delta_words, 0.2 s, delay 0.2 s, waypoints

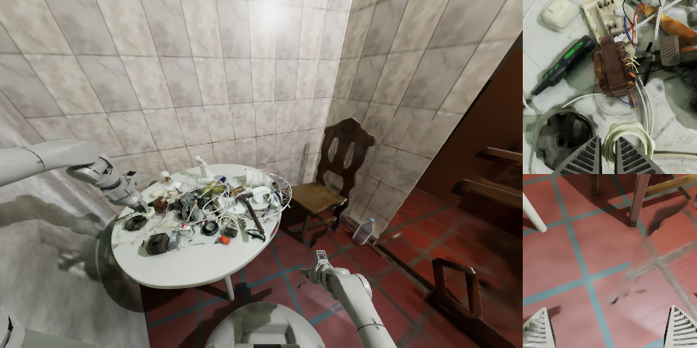R 271 852 373, 2 87 49, 100 -2 -2, 119. L -573 544 502, -15 94 32, 99 15 2, 14. Base. Camera 650, 0 54 84, 100 -1 0

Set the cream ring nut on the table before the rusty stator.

R right 0 close 1 L left 1 down 11 near 1 tipaway 0 close 6 B499500500
